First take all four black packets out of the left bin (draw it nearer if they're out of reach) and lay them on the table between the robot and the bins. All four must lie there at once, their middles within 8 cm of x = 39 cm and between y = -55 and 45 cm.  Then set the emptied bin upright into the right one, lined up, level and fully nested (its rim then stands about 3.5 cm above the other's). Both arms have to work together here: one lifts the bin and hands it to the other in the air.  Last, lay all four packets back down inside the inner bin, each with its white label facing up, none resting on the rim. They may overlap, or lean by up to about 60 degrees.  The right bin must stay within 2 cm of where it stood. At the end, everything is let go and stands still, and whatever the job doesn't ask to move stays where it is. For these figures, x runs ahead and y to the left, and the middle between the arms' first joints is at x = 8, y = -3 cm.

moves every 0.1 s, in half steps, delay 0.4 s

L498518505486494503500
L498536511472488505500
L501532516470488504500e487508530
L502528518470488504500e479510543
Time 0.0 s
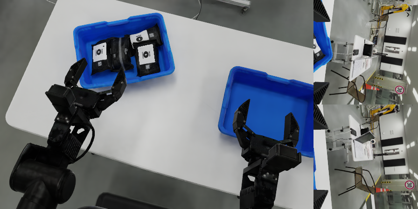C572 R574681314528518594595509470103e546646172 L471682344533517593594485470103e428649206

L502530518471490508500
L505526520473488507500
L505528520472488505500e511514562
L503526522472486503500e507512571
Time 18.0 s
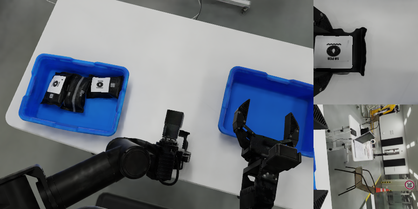C572 R574681314528518594595509470103e546646172 L517748290515596522596491475067e437652247

L497502497501502502508
L497502497
hold
hold
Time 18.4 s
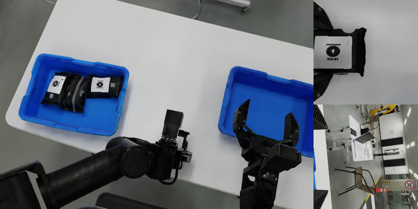C572 R574681314528518594595509470103e546646172 L517749291515596523596491474082e437651249

hold
L497452497
L495404491
L485386501
L468392505
L450426519500498500487
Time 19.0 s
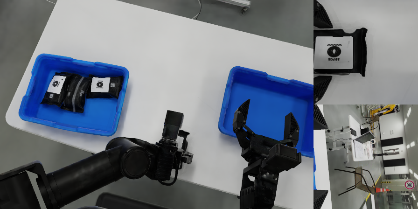C572 R574681314528518594595509470103e546646172 L516748290514596523596492473087e436651249

L441456526500500500487
L431482532501500502489
L430492537503498501495
L429498535501498502500
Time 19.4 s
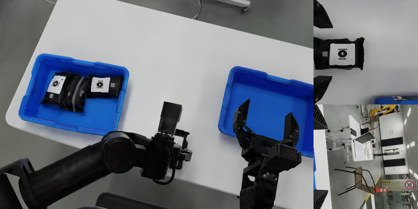C572 R574681314528518594595509470103e546646172 L512727290515596522596492473086e427650248

L429498535
L430498537501500504500
L429498539
L433498538
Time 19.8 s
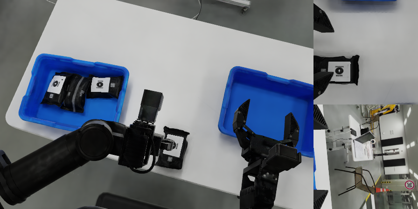C572 R574681314528518594595509470103e546646172 L500723296514596523596492473074e418647250

L429496539
L431496538501500504500
L429498539
L431498538
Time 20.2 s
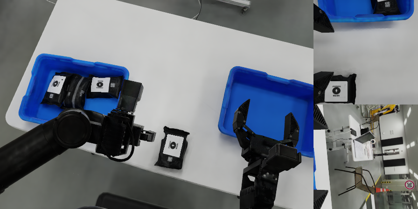C572 R574681314528518594595509470103e546646172 L487723303513597523596493473074e409643252

L427500540
L428500537501500504500
L426500538
L429500539
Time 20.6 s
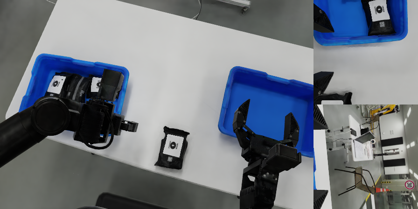C572 R574681314528518594595509470103e546646172 L474722310513597523596494472074e401638255

L428500542
L427500540501498504500
L427500540
L429502539503500503500
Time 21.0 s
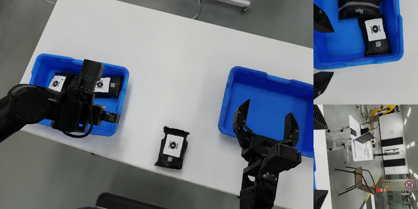C572 R574681314528518594595509470103e546646172 L461722316512597523596495472074e395633257

L429502539
L428502537
L429500539501498504500
L427500540e492486509
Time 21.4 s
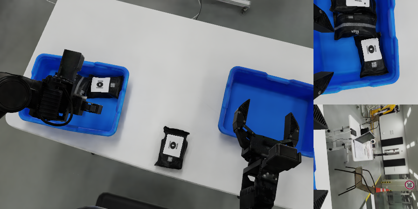C572 R574681314528518594595509470103e546646172 L448723323511597523596496472074e390627259

L431500538
L436500537501498502500
L445500531
L457500523
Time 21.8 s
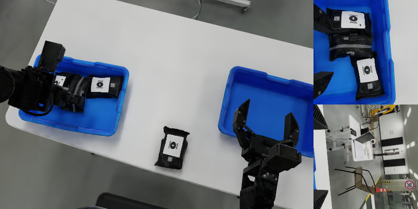C572 R574681314528518594595509470103e546646172 L435724330510597524596498471074e387623260

L475500513
L479500512501500502500
L480500511
L476500510
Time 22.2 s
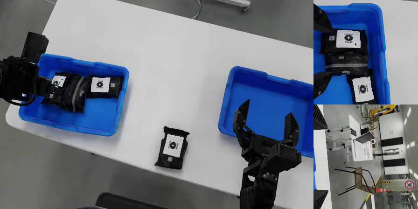C572 R574681314528518594595509470103e546646172 L424724336509597524596498472074e386621262

L480500509
L484500508
L486500509
L484500510
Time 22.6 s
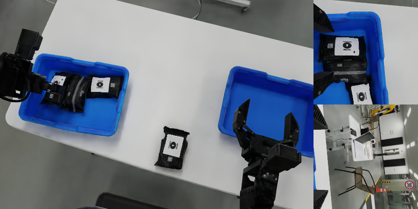C572 R574681314528518594595509470103e546646172 L419724338508597524596499471074e386619263

L484500510501500502500
L490498508
L497498503
hold
